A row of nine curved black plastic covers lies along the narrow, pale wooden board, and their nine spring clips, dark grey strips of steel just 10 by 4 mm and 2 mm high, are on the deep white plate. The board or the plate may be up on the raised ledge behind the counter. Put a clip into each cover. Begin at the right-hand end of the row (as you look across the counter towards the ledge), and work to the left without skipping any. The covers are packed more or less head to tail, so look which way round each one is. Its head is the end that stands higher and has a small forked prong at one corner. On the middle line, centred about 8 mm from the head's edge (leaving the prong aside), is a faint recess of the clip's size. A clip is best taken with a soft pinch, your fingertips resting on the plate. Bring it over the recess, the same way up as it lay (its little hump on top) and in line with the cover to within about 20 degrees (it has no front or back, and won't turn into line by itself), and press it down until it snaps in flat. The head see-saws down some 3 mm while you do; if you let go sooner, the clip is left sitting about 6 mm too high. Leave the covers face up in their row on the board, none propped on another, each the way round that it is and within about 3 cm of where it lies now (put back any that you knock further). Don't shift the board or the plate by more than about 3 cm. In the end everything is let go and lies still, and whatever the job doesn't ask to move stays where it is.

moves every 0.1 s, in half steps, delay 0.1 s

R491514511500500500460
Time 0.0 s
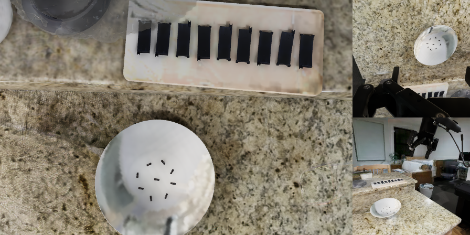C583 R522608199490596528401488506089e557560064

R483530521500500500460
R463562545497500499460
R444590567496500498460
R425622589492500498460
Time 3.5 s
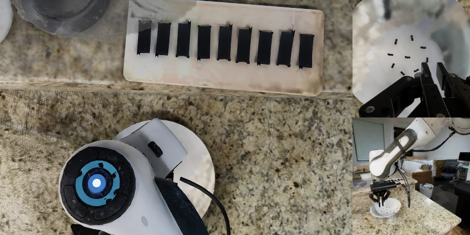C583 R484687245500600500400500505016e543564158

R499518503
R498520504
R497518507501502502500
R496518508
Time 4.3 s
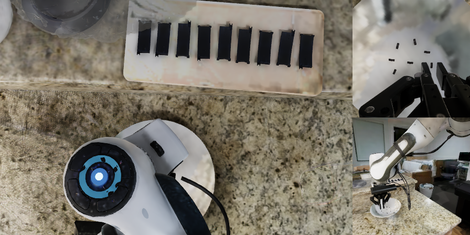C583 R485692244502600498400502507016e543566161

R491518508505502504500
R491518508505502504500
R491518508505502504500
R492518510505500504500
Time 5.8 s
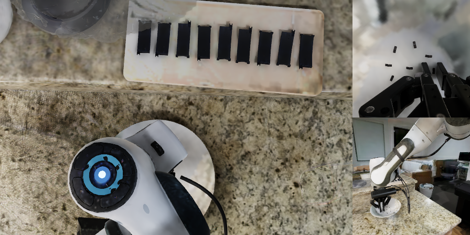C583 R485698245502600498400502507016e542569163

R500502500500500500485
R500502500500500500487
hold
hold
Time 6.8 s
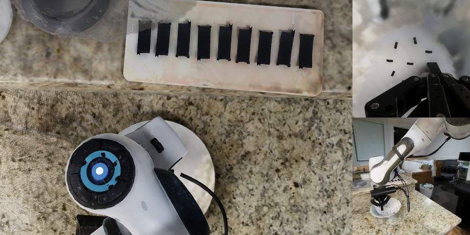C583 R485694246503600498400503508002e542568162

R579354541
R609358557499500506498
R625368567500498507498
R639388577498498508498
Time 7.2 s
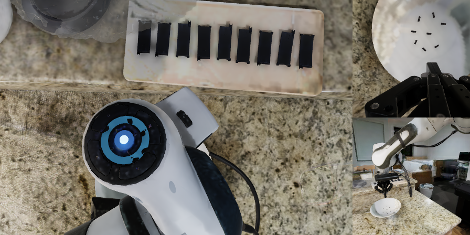C583 R497675255504600499400504509002e546563157

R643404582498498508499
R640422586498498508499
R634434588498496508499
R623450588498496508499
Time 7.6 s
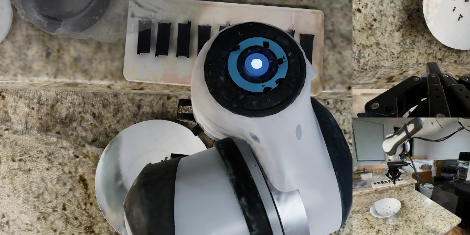C583 R521660268504600500401504510001e552562157

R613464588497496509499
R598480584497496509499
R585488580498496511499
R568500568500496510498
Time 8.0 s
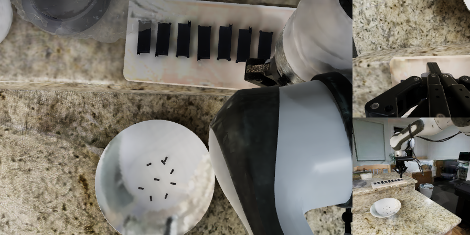C583 R541654279504600500401504511001e557566162

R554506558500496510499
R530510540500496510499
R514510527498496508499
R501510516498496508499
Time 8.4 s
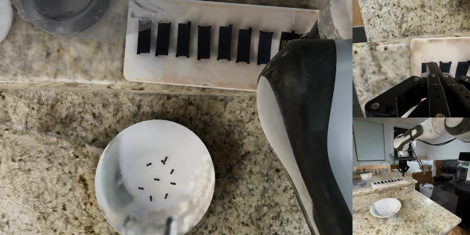C583 R550656287503600500401503511001e560571168

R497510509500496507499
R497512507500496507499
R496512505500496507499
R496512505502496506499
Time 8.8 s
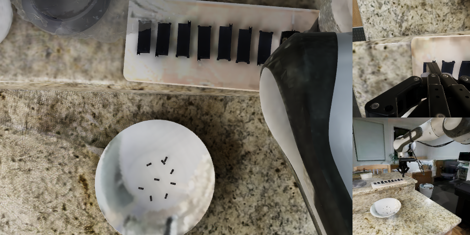C583 R550658287503600499401503511001e560573170

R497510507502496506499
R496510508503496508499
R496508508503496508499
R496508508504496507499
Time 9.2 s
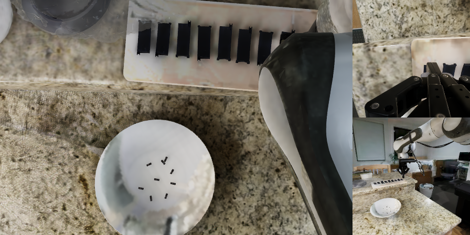C583 R550660287503600498401503511001e560574170

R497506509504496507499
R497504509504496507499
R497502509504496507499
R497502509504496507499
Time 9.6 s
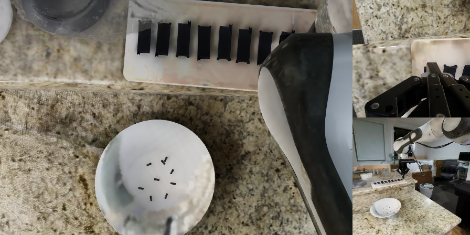C583 R550661287503600497401503511001e560574170

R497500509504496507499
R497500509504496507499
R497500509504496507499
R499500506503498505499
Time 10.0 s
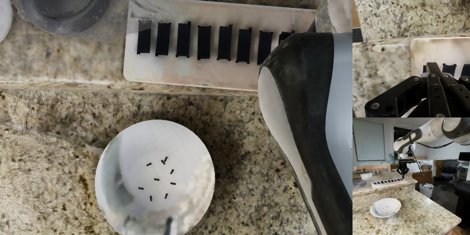C583 R550661288502600498401502510001e560574170

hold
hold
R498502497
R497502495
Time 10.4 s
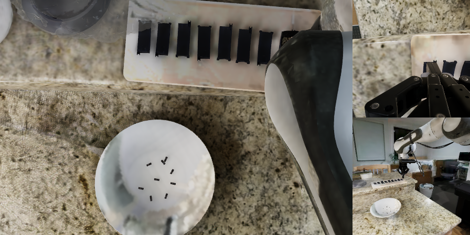C583 R550661289500600499400500509001e561574171

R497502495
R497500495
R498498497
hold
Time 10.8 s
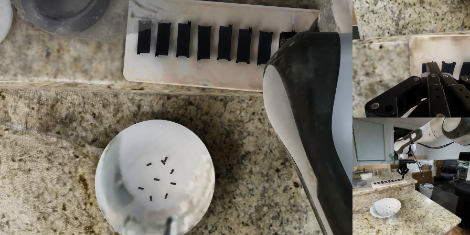C583 R550661289500600499400500509001e561574171

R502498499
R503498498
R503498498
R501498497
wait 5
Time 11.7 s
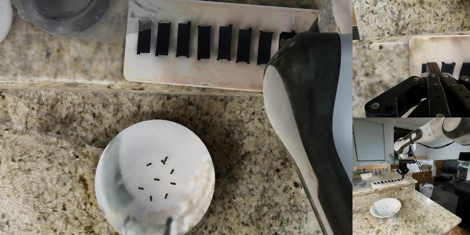C583 R550661288500600499400500509001e561574170

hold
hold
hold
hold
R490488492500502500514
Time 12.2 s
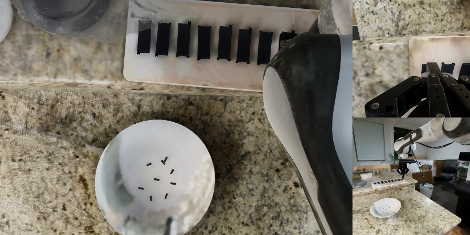C583 R550661288500600499400500509001e561573170

R479474483500502500514
R444472453500508500511
R411474425500512500500
R376494396500520500500
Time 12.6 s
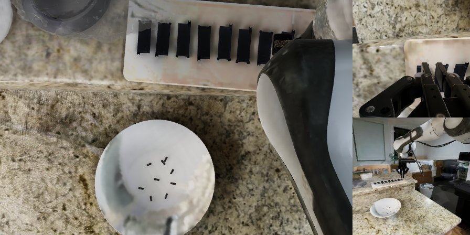C583 R548659287500600500401500510015e560572169

R356512373499524498500
R350538360499530498500
R352556356499534498500
R368578365500534500500
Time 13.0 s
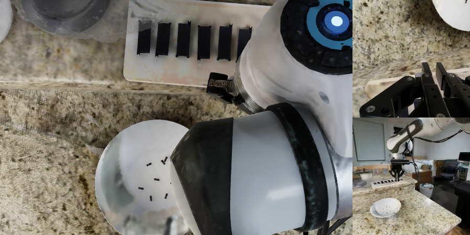C583 R527660273500600499402500521015e554563159

R381592378500534500500
R406604404500532500500
R425610425500530500500
R453602455500524500500
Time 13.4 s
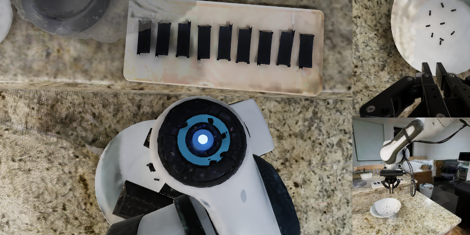C583 R506673253500600499407500537015e549559152

R471594479502518499500
R488572501502510499500
R495554513
R498538518
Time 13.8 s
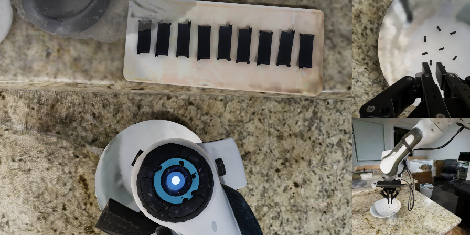C583 R500687245499600499412500547015e546560154

R496528519
R495524518
R493524519
R494524516
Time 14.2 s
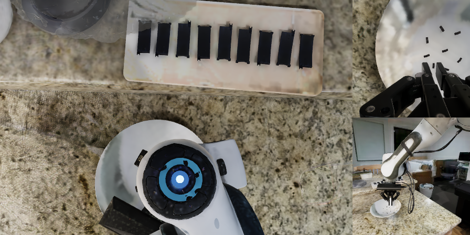C583 R500691245498600499412499548015e546562156

R495524518
R495522518
R495522518
R495520518
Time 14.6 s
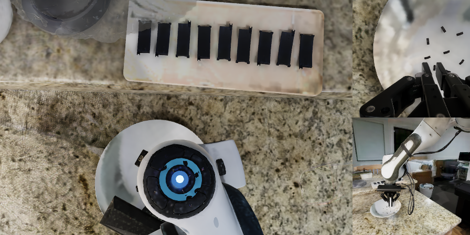C583 R500693245498600499412499548015e546562157

R494518516
R494514516
R494512516
R495510518
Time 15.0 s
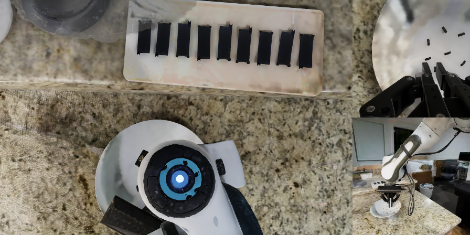C583 R500695245498600498412499548015e546563158

R495510518
R494508516
R494506516
R495502513
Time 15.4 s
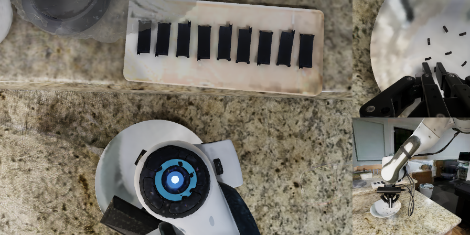C583 R500696246500600499412500548015e545564158

R497500509
R499498506
hold
R502498496
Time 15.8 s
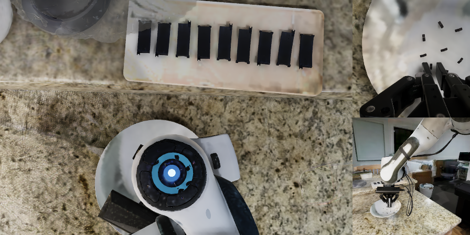C583 R499696248499600500412499548015e545565159

R503498493
R503498493
R503498493
R503498493
R503498493
R502498496
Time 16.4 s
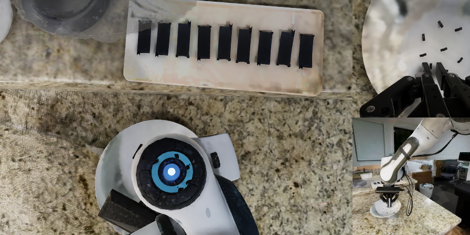C583 R499696248499600500412500548015e545565159

R501498497
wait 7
R500502500
R498508501
R497514502
R497518499
R498524501
R500526500
R500528500
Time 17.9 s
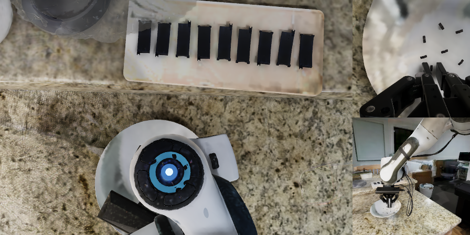C583 R499697247500600499412500547015e545565160

R499524503
R499520506
R499518506
R499518506
R499518506
R499518506
R499518506
R500500500500500500500
hold
R500498500
hold
R500498500500500500487
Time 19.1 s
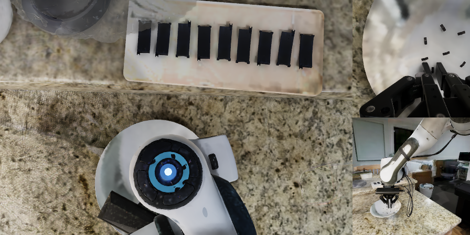C583 R499698247500600499412501547015e545565160

R500500500500500500487
R500500500500500500489
hold
hold
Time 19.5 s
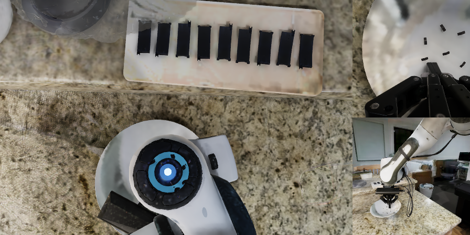C583 R499698247500600499412501547002e545565160

hold
R500498500500500500514
R500498500500500500506
hold
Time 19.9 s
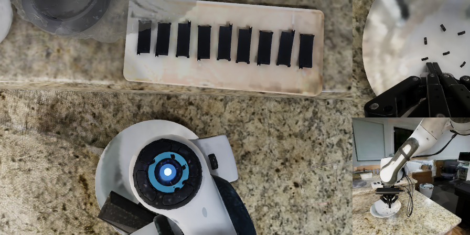C583 R499698247500600499412501547008e545565160

R500498500500500500494
R500500500500500500494
R500502500500500500494
R500502500500500500494
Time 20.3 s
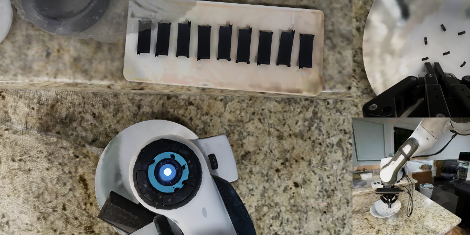C583 R499698247501600499412501547005e544565160

hold
hold
hold
R500500500500500500514
R502498499500500500506
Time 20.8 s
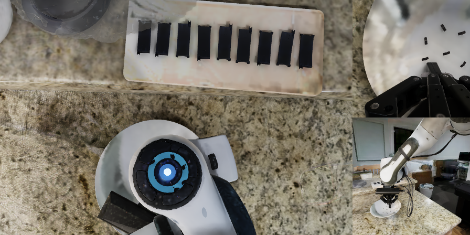C583 R499698247501600499412501547002e544565160

hold
R500498500500500500495
R499500498500500500493
R499502498500500500493
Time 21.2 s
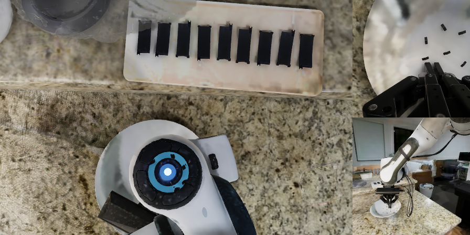C583 R500698247501600499412501547007e544565160

R499502498500500500495
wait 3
R503484501
R504466502
R518428512500496500498
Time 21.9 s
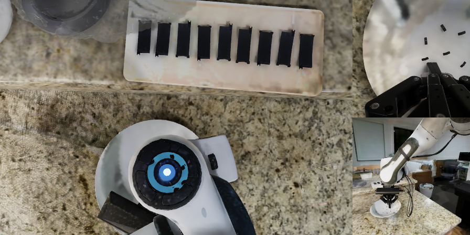C583 R499697247501600499412501547002e545565159

R530392523500490500498
R559362544498484501498
R579348560498478504498
R600350577498474504498
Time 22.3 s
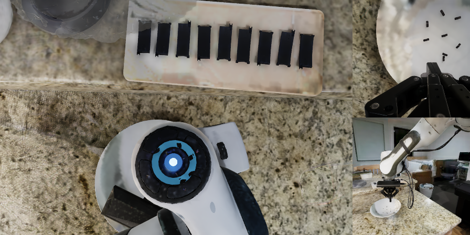C583 R504685251502600500410502544002e546562156

R613362588496470505498
R619380598496468505498
R621396604496466508498
R616418607496466508498
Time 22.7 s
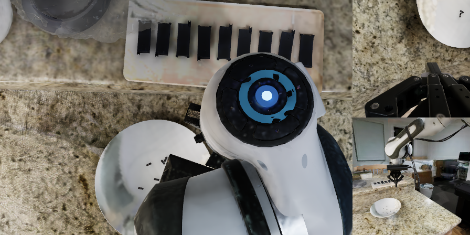C583 R520666263503600501406503533002e551559153

R608436610496466508498
R597460608496470508498
R587478603494472509498
R569500588496478508498
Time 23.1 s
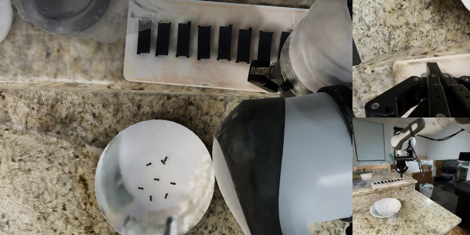C583 R541653278503600501402503518002e556564160

R554516577496484508498
R533524555497488507498
R516522538497492507498
R506518523499494506498
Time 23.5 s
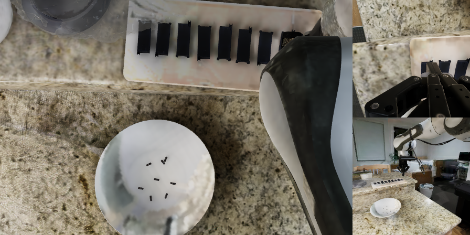C583 R550655287502600500401502511002e559571168

R502514513498494504498
R501510509498494504498
R501510509499494503498
R501510509
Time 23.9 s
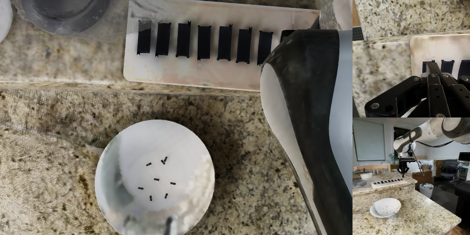C583 R550658288502600499401502511002e559573170

R502510511
R502510511
R502510511
R502508511
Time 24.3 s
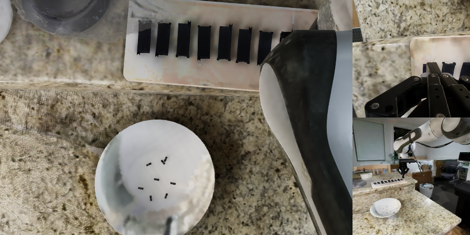C583 R550660288501600498401502511002e559574170

R503508512502496503498
R502504513502496503498
R502504513504496502498
R502502513504496502498
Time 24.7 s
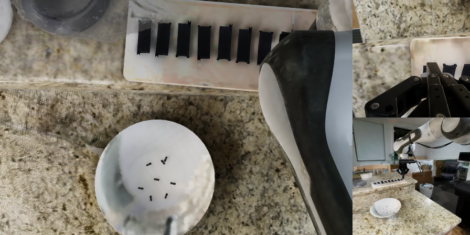C583 R550661288501600498401502511002e559574171

R502500513504496502498
R502500513504496502498
R502500513504496502498
R503500512504496502498
R504500509
R503500505
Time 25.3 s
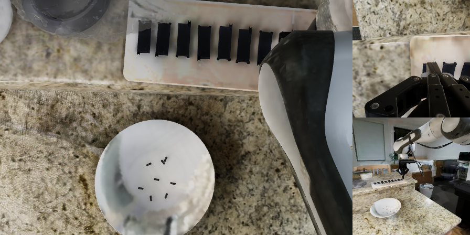C583 R550661289501600499400501509002e559574171

R502500503
hold
hold
R496498501
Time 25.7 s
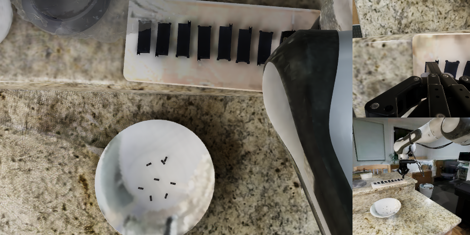C583 R551661289501600500400501509002e560574171

R496500501
hold
hold
hold
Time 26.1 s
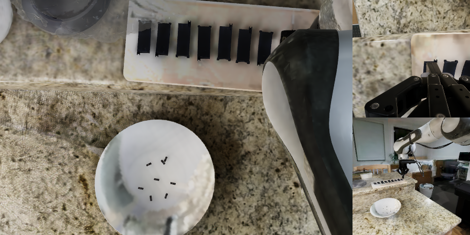C583 R550661289501600500400501508002e560574171

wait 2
R499504498
R499508498
R499508498
R500506500
R500504500
hold
R500506500
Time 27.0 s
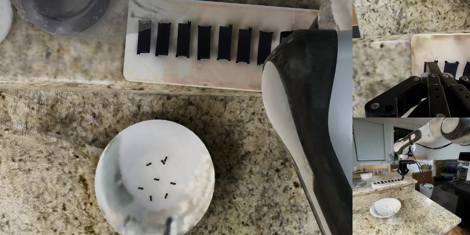C583 R550662289500600499400500509002e560575171

R500512500
R500514500
R499516498
R501516497
R499514496
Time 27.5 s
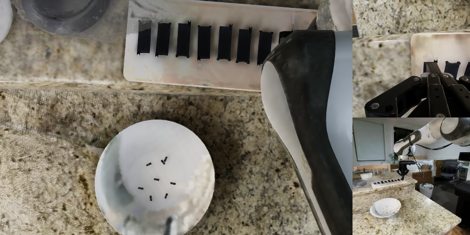C583 R550664290500600499400500509002e560576172

R501514494
R501512494
R502514492
R502514492
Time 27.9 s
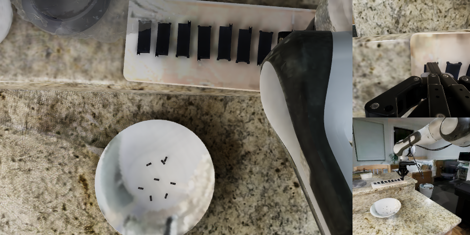C583 R550665290500600499400500509002e560576172

R500516490
R502516489
R501520487
R503522486
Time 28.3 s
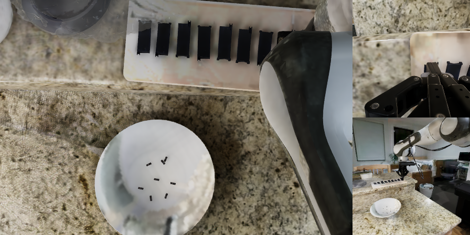C583 R550666291500600500400500509002e560576173

R500500500
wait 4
R501498497
R501494497
R499494496500500500514
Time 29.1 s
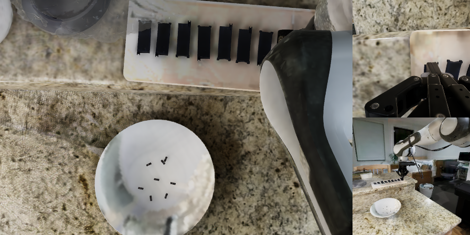C583 R550666291500600500400500509002e560577173

R499492496500500500506
R496476491500500500513
R491458487
R464444457497504499507
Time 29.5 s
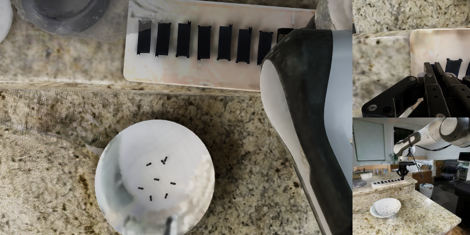C583 R550665291500600501400500509009e560577173

R438436426497506499500
R403456385497512499500
R380480352497516499500
R371514327496520498500
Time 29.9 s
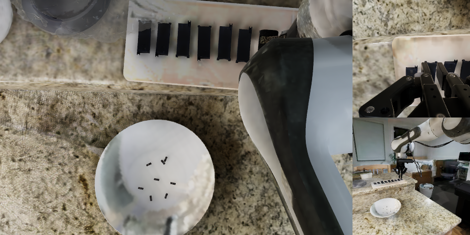C583 R540659286499600501401499511016e557571168

R371540317499522498500
R379564318501524497500
R388576320503526498500
R402586334503526498500
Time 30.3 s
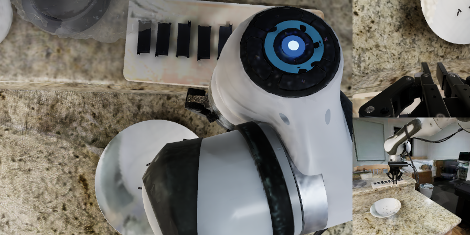C583 R517664265499600498402500519016e551562157

R413588346503526498500
R433588369503524501500
R446588389504522499500
R468580418504516499500
